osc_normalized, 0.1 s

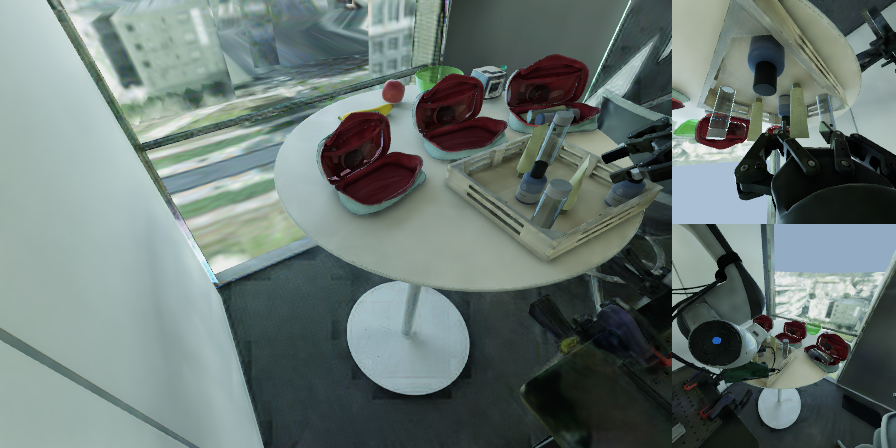R 384 -78 126, 53 55 -65, -71 70 2, 61. Camera 146 562 500, 67 -26 -70, -43 -90 -8

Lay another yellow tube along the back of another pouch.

[0.023, 0.020, -0.021, 0.000, 0.000, 0.000, -0.38]
